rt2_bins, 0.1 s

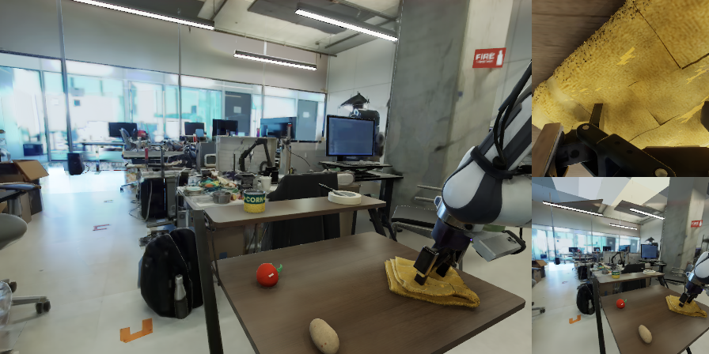R 638 -104 11, 23 3 -97, -7 100 1, 89. Camera 263 526 361, 90 -40 -17, -40 -92 4

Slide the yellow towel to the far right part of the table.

0 128 126 128 128 128 128 1
